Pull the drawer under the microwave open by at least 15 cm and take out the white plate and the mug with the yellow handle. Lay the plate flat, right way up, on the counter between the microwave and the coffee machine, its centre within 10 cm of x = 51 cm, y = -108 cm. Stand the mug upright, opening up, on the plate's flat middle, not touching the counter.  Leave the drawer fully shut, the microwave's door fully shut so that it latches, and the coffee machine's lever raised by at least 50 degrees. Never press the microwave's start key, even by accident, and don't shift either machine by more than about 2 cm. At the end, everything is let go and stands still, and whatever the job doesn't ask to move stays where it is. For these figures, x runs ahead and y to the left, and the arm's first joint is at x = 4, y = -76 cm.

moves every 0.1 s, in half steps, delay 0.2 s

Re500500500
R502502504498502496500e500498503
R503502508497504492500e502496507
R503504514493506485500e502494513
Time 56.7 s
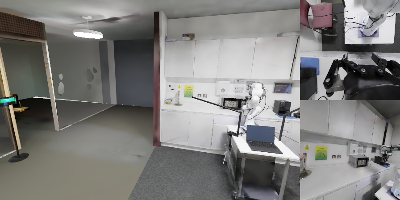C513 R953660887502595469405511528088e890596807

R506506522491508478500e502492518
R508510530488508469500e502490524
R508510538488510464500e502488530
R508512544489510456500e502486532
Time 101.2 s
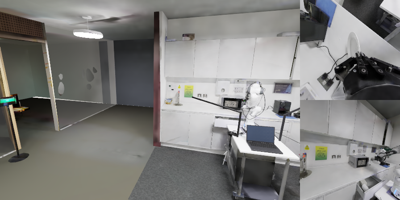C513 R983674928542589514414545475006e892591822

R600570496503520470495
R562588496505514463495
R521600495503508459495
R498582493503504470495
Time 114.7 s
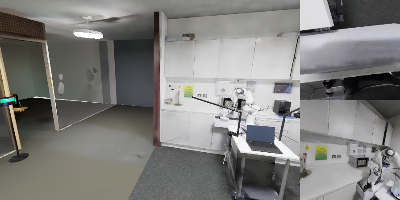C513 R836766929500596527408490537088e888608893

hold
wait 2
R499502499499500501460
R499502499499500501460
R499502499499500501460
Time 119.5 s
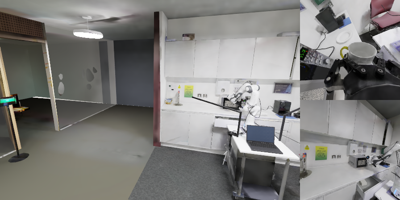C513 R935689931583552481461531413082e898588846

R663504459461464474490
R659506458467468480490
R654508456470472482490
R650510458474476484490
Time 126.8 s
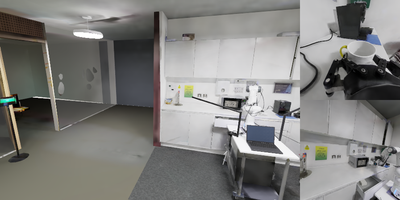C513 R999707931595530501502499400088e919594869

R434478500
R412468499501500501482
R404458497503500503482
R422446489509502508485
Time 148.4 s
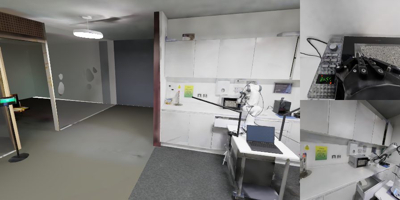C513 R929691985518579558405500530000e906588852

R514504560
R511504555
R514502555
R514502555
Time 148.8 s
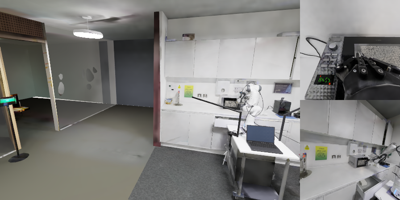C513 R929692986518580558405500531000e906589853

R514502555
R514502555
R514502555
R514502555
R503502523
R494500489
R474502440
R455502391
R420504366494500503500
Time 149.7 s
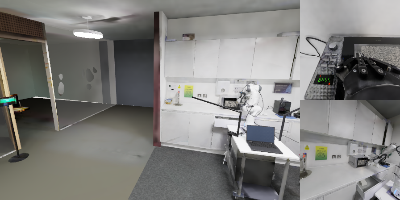C513 R928692985519580557404501530000e905588850

R390506357489500506500
R362512372482500508500
R343518387478500509500
R335522401475502512500
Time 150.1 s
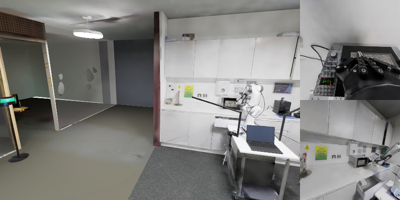C513 R915695968518582554404502529000e904588837

R333526408472502512500
R335530412472502512500
R335532415472502512500
R338536412472502512500
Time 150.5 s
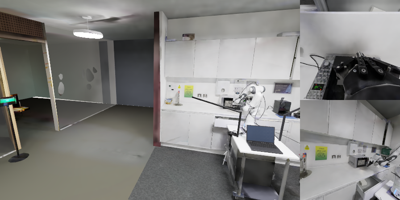C513 R891698954515589543404502529000e904589826

R341540409472502512500
R345546405475502512500
R346550404476502511500
R352560398478502509500
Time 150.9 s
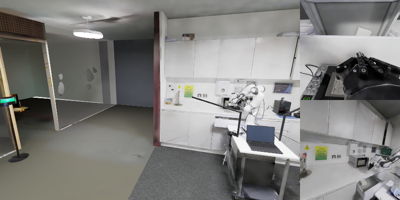C513 R869704940511594532404501529000e904589825

R356568391478502509500
R363576383478502509500
R368580378479502508500
R372582376480502506500
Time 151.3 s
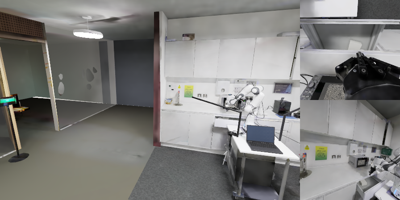C513 R849711925508597525404501528000e903589827

R372584376482502508500
R383592391486502509500
R396600407486502509500
R423616436490504507500
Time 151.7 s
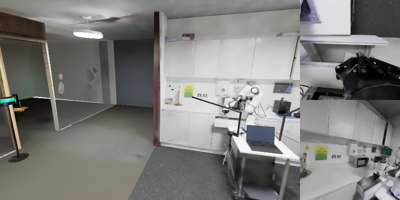C513 R833722907508598519404502528000e898588833

R445630462493502504500
R464622488496502504500
R473612505496502504500
R478578523496504504500
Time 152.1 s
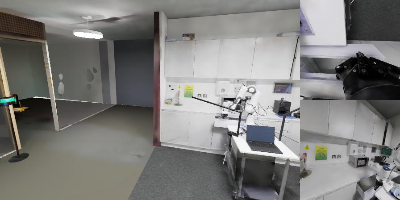C513 R827737899508598520404502528000e890589845

R480552539496504504500
R483530550499504504500
R487518554502502504500
R495512564507502501500
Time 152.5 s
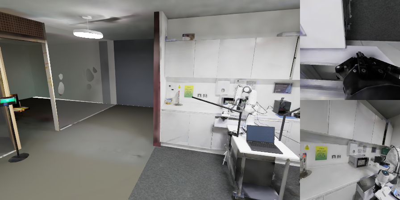C513 R828745903508598520404502529000e884592857

R502512571511500500500
R511510593520500497500
R517510616524502495500
R522508631527502492500
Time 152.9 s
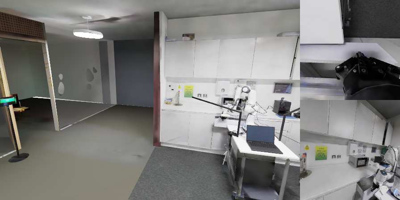C513 R829746910508596527404500528000e884593862

R523508638529504489500
R522506628528504491500
R517506616525502491500
R510508595518502492500
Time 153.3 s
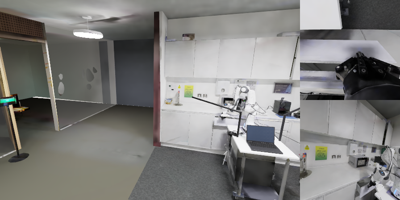C513 R834746926511591540404500529000e883595867

R505510576511502494500
R500512561507500496500e494520541
R499512554e495518540
R498514545
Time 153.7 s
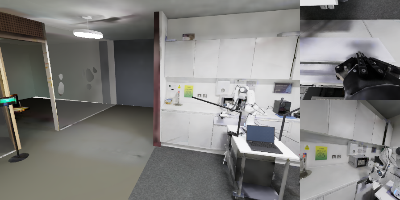C513 R837745938515587547404500529000e883596871

R498514542
R498514540
R497514538
R497514538
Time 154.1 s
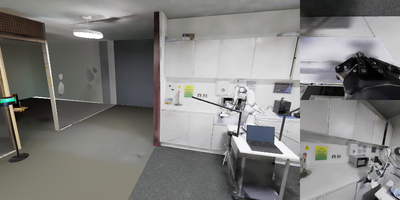C513 R838745942515586548405500530000e883597873

R497514538
R498512540
R498512540
R500512541
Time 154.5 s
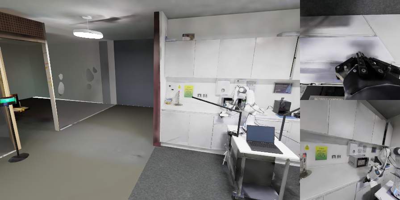C513 R839745945515586548405500531000e884598874

R500512541
R497512535
R497512533
R498512531
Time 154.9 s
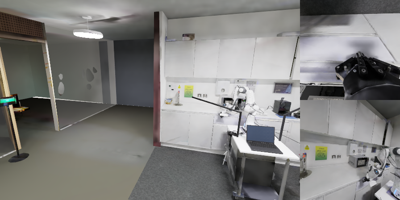C513 R839745946515586548405500531000e884598875

R498512531
R498512531
R498512531
R498512531
R498512531
R492504506500498500500
R485496481
R479486447501498499500
R472476416504498498500
R473452400513498495540
R480430399518500492540
R489414418522502491540
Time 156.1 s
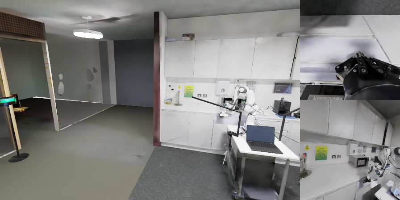C513 R836743940515585550404500528003e884596870

R497406439525504491540
R503418456521504492540
R505434466517504494540
R506462473508502497540
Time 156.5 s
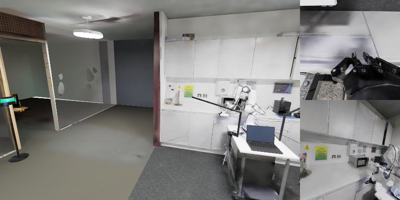C513 R833731931518577561404500528042e885592858

R505484477501502499536
R505500480499502499526
R502506483496504499516
R500508483496504499507
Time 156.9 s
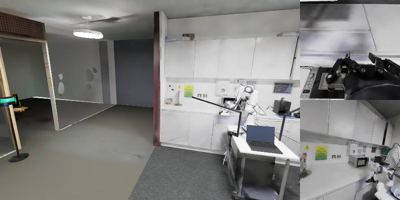C513 R834725930519573565404499528081e888590850

R497508483
R495506485
R497504489
R498504496
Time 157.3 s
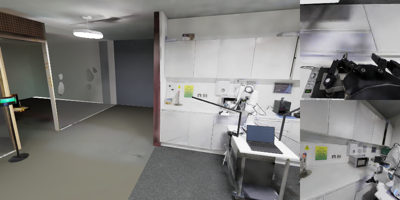C513 R834726929520574565404500530088e888590850

hold
hold
hold
hold
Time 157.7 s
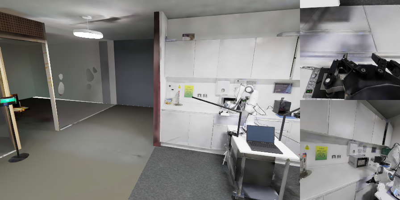C513 R834726928520574564405500530088e888590850

hold
hold
hold
hold
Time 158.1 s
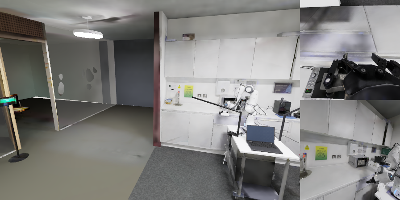C513 R834726928520574564405501530088e888590850

hold
hold
hold
hold
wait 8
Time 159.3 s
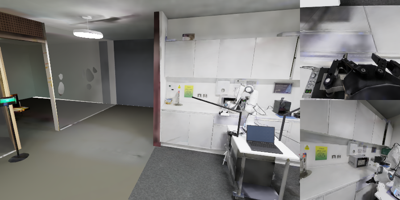C513 R834726928520574564405501530088e888590850

hold
hold
hold
hold
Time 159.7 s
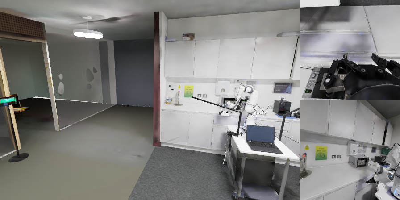C513 R834726928520574564405501530088e888590850

done
